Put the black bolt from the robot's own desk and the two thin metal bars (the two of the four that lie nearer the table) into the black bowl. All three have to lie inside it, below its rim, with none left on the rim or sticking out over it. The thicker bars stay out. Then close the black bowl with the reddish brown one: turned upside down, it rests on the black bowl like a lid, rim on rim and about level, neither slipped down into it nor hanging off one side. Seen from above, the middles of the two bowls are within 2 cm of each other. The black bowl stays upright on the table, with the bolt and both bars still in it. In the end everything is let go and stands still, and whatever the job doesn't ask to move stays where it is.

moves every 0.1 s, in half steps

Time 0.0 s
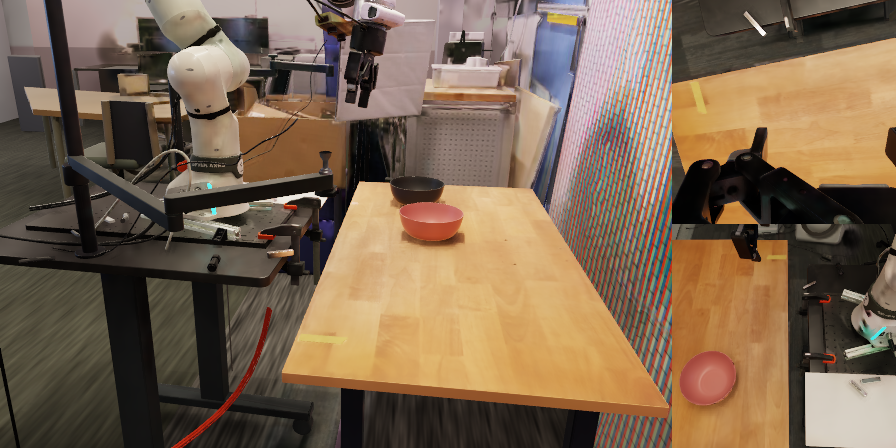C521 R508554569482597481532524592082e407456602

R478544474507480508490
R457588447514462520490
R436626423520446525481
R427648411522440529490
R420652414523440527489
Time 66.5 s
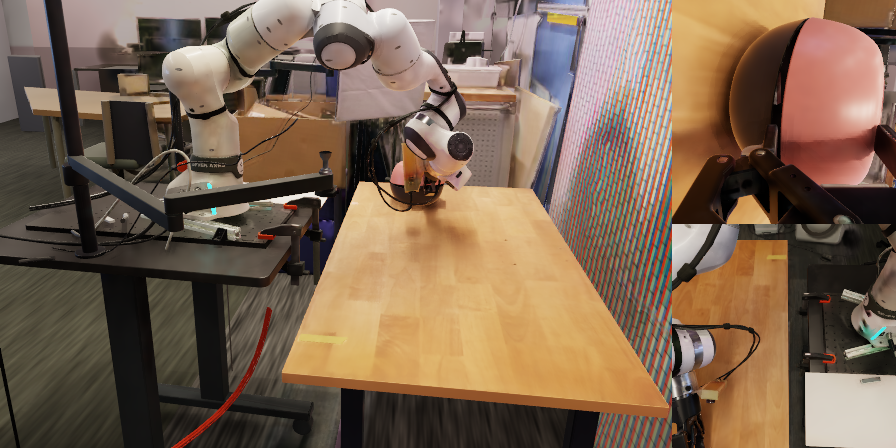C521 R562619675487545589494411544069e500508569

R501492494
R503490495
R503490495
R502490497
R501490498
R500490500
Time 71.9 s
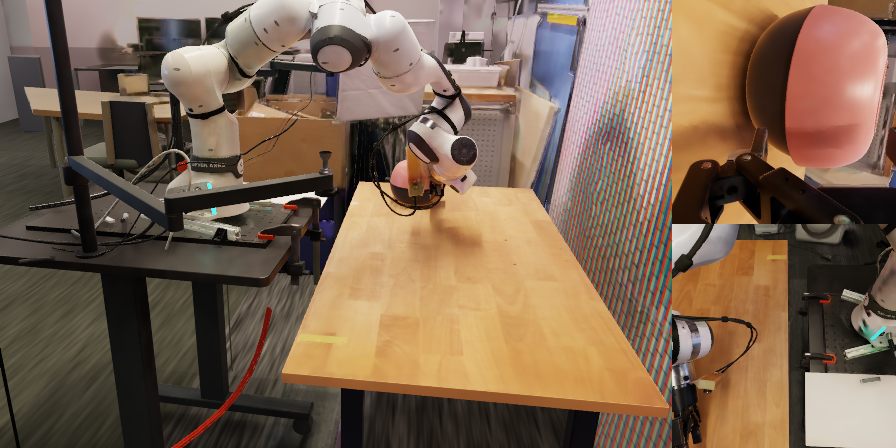C521 R566619668490544590494410543082e499509566

R486458460
R475474479498494503500
R468484491497494505500
R474490494497494505500
R483492493
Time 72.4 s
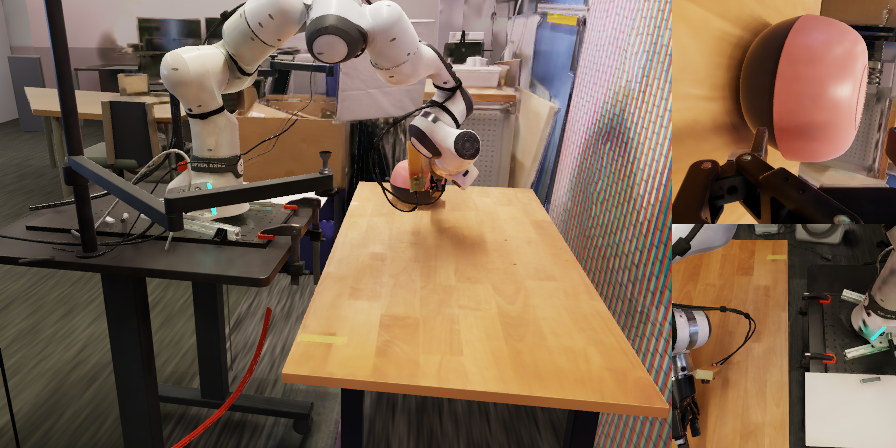C521 R564615665488543589494410543082e497505564

R493496492
R500498493
R503500495
hold
hold
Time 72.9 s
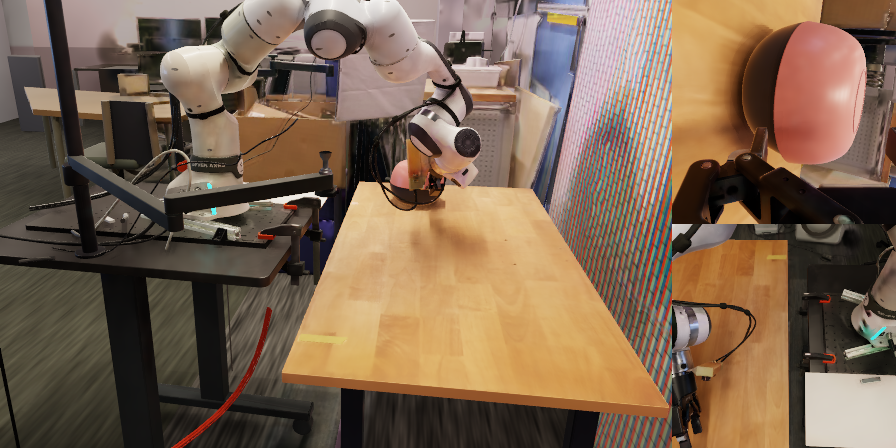C521 R563614664487544589494410544082e496503564

R502502504
R502502504
R502502504
R502502504
R502502504
R502502504
R502502504
R502502504
R502502504
R502500504
R502500504
R505500503
R505500503
R506500501
R506498501
R504498500
hold
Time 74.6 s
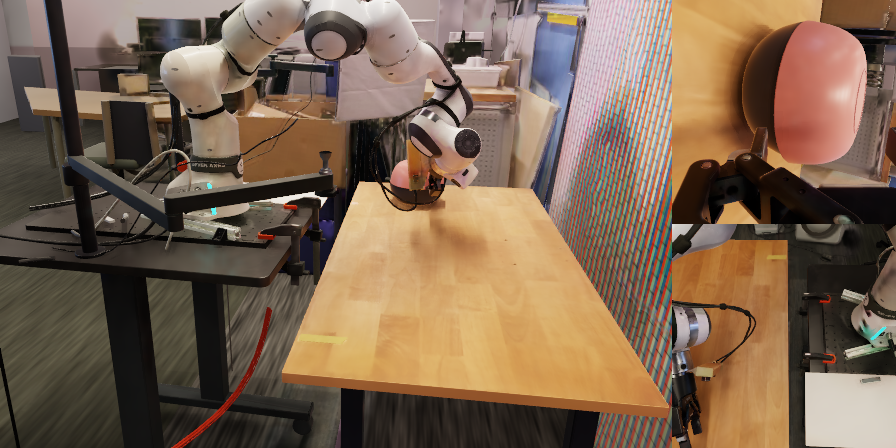C521 R563614664487544589494410544082e496504564

hold
hold
hold
hold
hold
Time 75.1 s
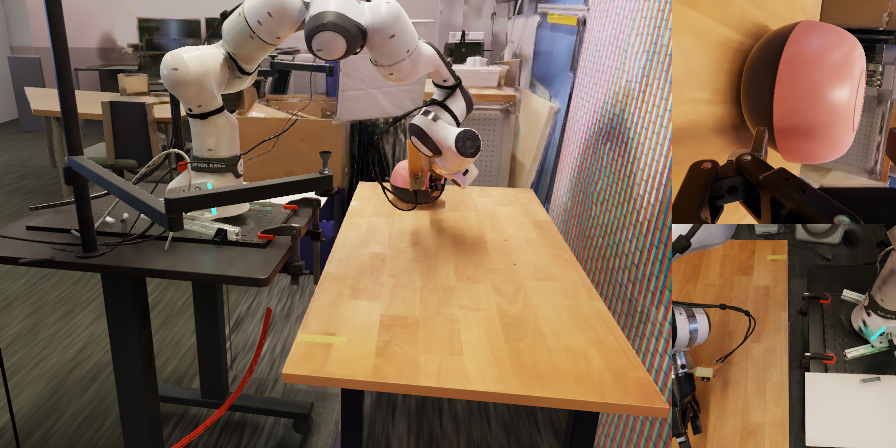C521 R563614664487544589494410544082e496504564

hold
hold
hold
hold
hold
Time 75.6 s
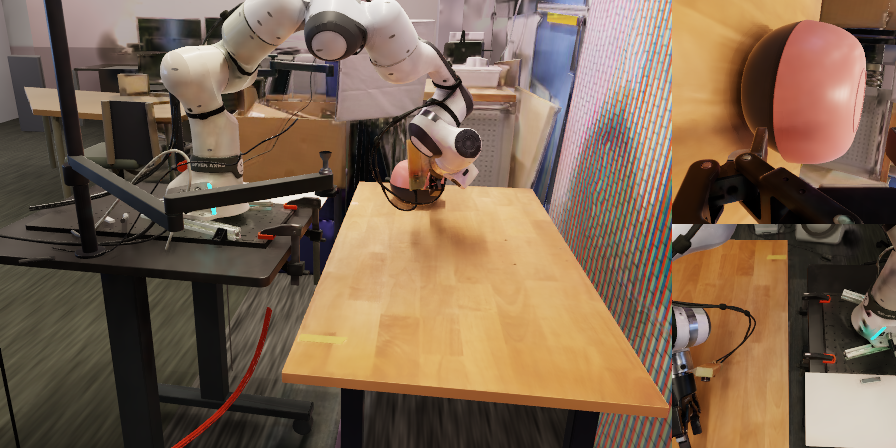C521 R563614664487544589494410544082e496504564

done
